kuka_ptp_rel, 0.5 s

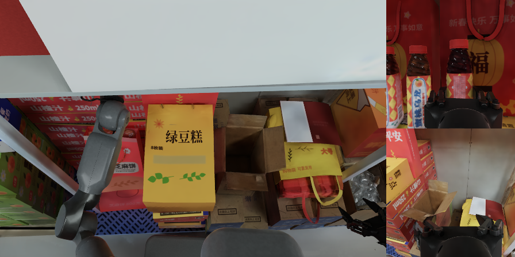R joints 43 -55 -65 123 56 -33 -52, 294 -455 42, 76 31 -57, 36 -93 -3, 89. L joints 19 -57 -9 -84 -40 25 -28, 787 366 143, 98 21 0, 21 -98 0, 55. Camera 33 57 1077, 43 0 -90, 4 -100 2

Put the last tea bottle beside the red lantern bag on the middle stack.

L: PTP_REL {A1 0.22, A2 0.81, A3 1.37, A4 0.36, A5 -1.25, A6 -1.57, A7 -0.60}
L: GRIP(22.1)
